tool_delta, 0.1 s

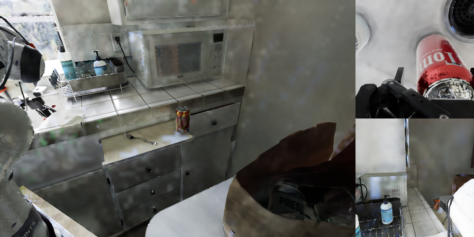R -745 492 862, 15 98 14, -82 5 57, 88. Camera 576, -2 50 87, 100 3 0

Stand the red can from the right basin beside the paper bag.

R498505502499499498475
